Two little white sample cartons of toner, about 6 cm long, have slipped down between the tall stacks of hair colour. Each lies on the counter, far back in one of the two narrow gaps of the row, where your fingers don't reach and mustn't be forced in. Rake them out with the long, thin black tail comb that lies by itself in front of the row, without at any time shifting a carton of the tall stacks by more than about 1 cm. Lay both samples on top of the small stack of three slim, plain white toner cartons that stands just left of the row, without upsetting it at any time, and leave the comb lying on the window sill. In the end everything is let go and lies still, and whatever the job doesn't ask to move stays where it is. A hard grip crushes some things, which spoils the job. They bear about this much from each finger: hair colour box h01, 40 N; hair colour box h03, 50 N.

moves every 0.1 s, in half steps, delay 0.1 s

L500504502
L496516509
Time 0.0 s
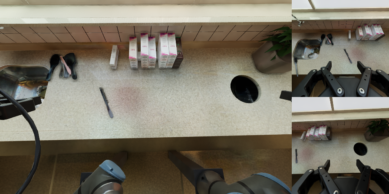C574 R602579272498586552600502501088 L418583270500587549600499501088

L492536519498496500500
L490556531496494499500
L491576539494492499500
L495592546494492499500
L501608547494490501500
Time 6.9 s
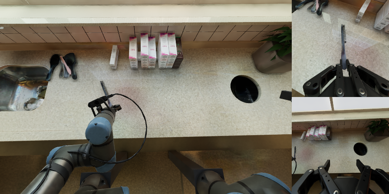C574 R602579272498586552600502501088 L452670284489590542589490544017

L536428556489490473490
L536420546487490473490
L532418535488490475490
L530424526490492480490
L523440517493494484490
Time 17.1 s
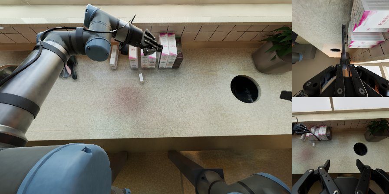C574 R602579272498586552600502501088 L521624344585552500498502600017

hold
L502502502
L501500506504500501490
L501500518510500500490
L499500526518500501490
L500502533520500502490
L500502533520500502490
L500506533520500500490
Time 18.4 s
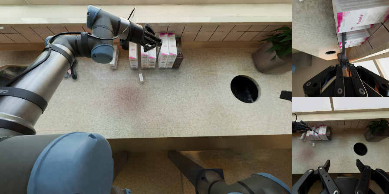C574 R602579272498586552600502501088 L521625355585552512498479598017

L500504522514500501490
L499504526516500501490
L499506524514500501490
L500508522512500500490
L499508524514500501490
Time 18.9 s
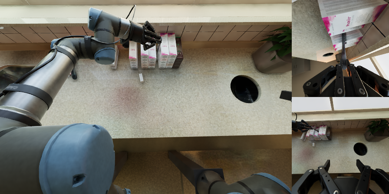C574 R602579272498586552600502501088 L520627360585550518498469595017

L499506524514500501490
L499508524512500500490
L501512525514500501490
L500510520510500500490
L501512515508500500490
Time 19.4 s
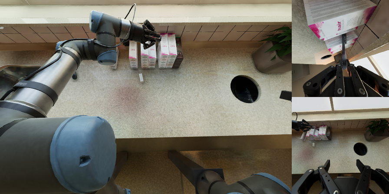C574 R602579272498586552600502501088 L520629365584549523499459591017

L500516512506500499490
L500526510
L499530504
L498530500
L498530500
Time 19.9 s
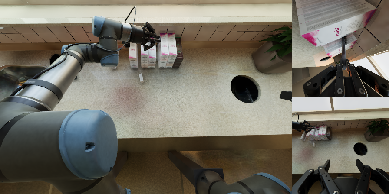C574 R602579272498586552600502501088 L520634367584547525498456590017

L499522494496500501490
L500516490492500500490
L500502480486500499490
L501488474484500499490
L500486478488500500490
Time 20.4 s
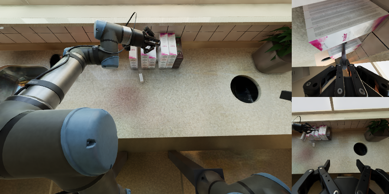C574 R602579272498586552600502501088 L521638365585549522498461592017

L498486477488500500490
L499488475485500501490
L500486478486500499490
L500488480486500499490
L501486476484500499490
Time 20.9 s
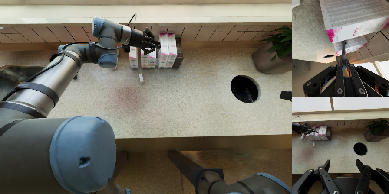C574 R602579272498586552600502501088 L521636359585551516498473596017

L500488480488500500490
L497488481487500502490
L498490477485500501490
L500488469480500500490
L500488469480500498490
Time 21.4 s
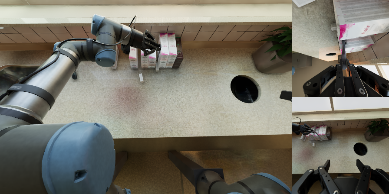C574 R602579272498586552600502501088 L521634354585553509499485599017

L500492469480500500490
L500490469480500500490
L499490471480500500490
L501490472480500498490
L500484480488500500490
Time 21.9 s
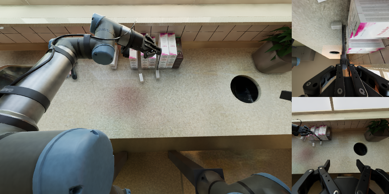C574 R602579272498586552600502501088 L521634347585553500499502600017

L500476488494500501490
L499468496
L500464500
L500464500
L500462500
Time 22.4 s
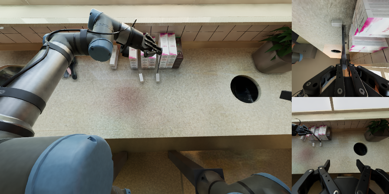C574 R602579272498586552600502501088 L521629345585553498499507600017

L500464500502500500490
L500464500
L500474500
L500480500
L500488500482486501490
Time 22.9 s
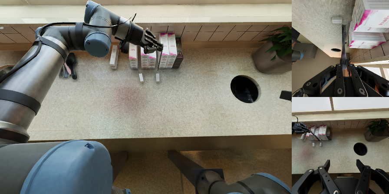C574 R602579272498586552600502501088 L521622345585553498498506600017

L500490500459472500490
L500494500425450500490
L500496500406440500490
L498496500392432502490
L498496500392434502490
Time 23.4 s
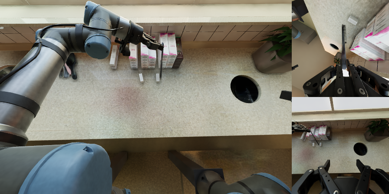C574 R602579272498586552600502501088 L521622345585553499470551581017

L498496500392432502490
L500498502392432502490
L500498500392432502490
L500496500392432502490
L500498500392432502490
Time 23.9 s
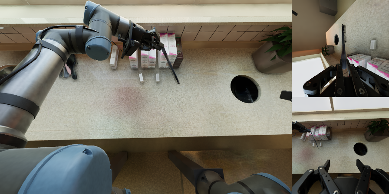C574 R602579272498586552600502501088 L521622345585553499447585492017

L500496500392432502490
L500496500394434502490
L500496500394434502490
L500496500410444501490
L500498500427454500490
